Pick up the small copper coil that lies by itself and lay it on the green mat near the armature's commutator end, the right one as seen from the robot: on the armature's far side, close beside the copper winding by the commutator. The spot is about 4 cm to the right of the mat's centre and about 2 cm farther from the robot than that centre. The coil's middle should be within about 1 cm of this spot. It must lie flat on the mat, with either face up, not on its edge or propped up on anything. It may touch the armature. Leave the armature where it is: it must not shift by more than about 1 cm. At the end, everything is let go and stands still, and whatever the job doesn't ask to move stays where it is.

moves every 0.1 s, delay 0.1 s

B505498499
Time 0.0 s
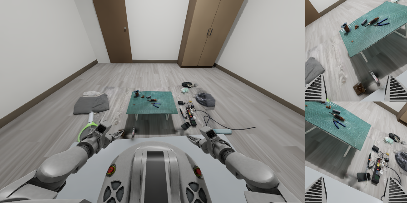C541 R572631324502563578587460530119e555580176 L437626329502560580586540468119e405571185 E500542

B509496498
B514494498
B517492498
B519491498
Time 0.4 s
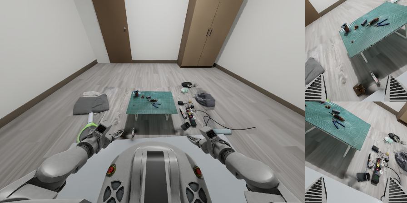C541 R572631325502563578587460530119e555580176 L438626329502560580586540468119e406571186 E500542

B520491497
B520490497
B520490497
B520490497
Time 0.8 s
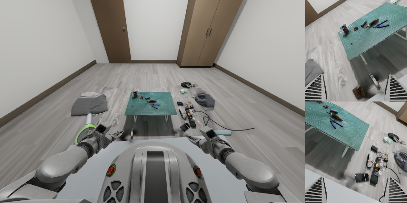C541 R572630323502563578586460530119e555579174 L438625327502561580586540468119e406570184 E500542

B520490497
B521491497
B521491497
B521491497
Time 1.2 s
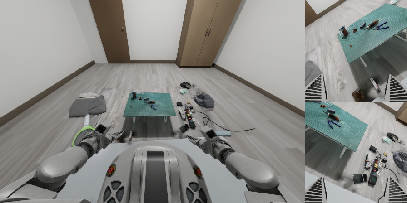C541 R574631326501563578586460531119e558581178 L440626329501561580586540469119e409571186 E500542

B521490497
B520490497
B520490497
B520490498
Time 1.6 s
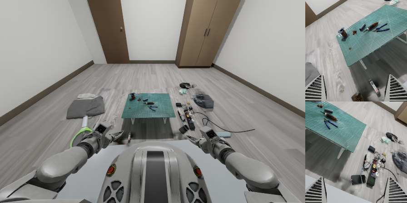C541 R574629327502563578587460530119e556578178 L439624331502560580586540468119e407569188 E500542

B520490497
B520491497
B520491497
B520491497
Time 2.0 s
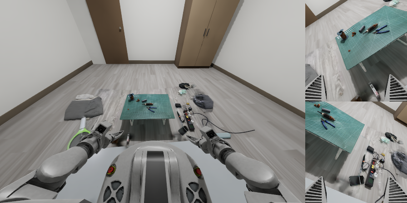C541 R579632326502563578587460530119e562582178 L445628331502560580586540468119e412572187 E500542

B520490498
B521490497
B521490497
B521490497
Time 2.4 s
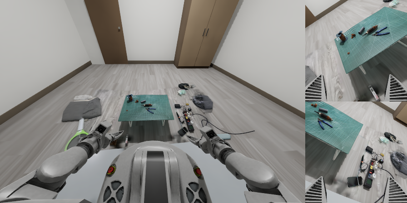C540 R575629329501563578586460531119e560579180 L441625331501560580586540469119e411569187 E500542

B521490497
B520491497
B520491497
B520491497
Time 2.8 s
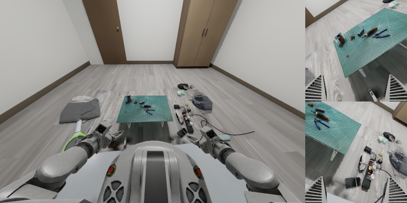C541 R574630326502563578587460530119e557580178 L439625331502560580586540468119e407570187 E500542

B520490497
B520490497
B520490497
B520490498
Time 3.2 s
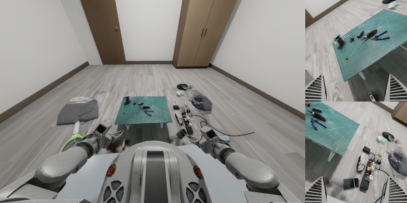C541 R575631325502563578587460530119e557580176 L441626330502560580585540467119e408570186 E500542

B521491498
B521491497
B521491497
B521490497
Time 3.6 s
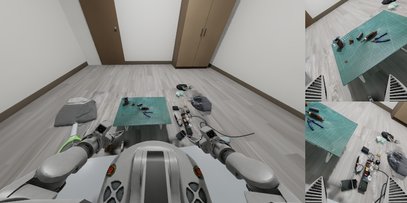C542 R575629324502563578587460530119e558578175 L440624328502560580586540468119e408568185 E500542

B520490497
B520490497
B520490497
B520490497
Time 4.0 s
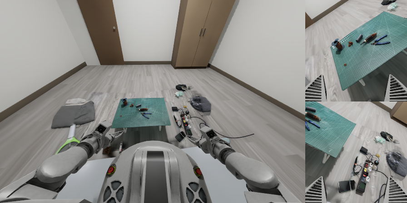C541 R574628325502563578587460530119e557578176 L440624329502560580586540468119e408568186 E500542

B520491497
B520491497
B520491497
B521490497
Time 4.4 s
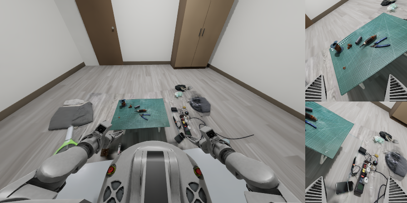C541 R575630326502563578586460530119e558579178 L440625330502560580586540468119e409569187 E500542

B521490498
B521490497
B521490497
B520490497
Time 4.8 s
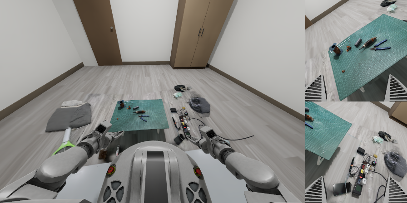C541 R573631325502563578586460530119e556580176 L439626329502560580586540468119e407571186 E500542

B520491497
B520491497
B520491497
B520491498
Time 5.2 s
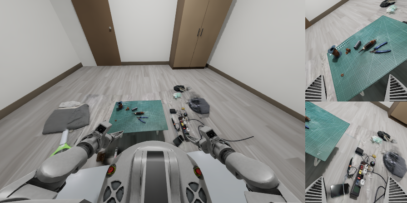C541 R574631327502563578587460530119e557581179 L440626332502560580586540468119e408571188 E500542

B520490498
B521490497
B521490497
B521490497
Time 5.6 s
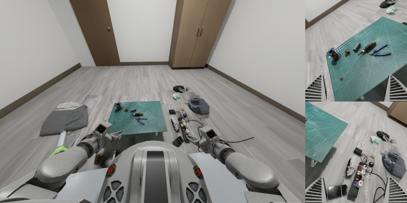C542 R575632328502563578586460530119e558582180 L441627332501560580586540468119e409572189 E500542

B521490497
B520491497
B520491497
B520491497
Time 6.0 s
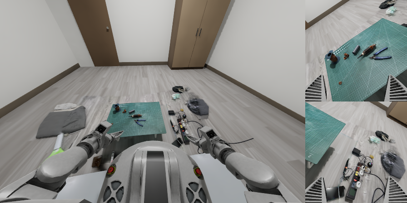C541 R575631325502563578586460531119e559581176 L441626329501560580586540468119e410571185 E500542

B520491497
B520490497
B521490497
B521490497
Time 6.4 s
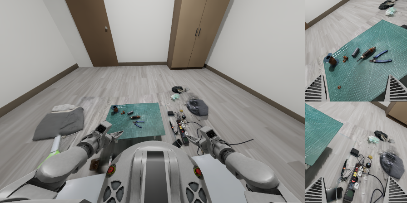C541 R572633328501563578586460531119e556583179 L438629331501560580586540468119e407573187 E500542

B521490497
B521490498
B520491498
B520491497
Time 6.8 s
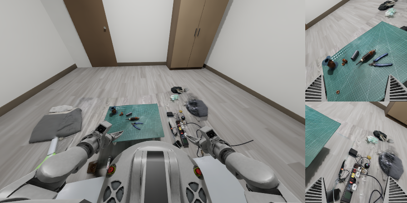C541 R575631327502563578587460530119e557581178 L441627332502560580585540467119e408571188 E500542

B520491497
B520491497
B520490497
B521490497
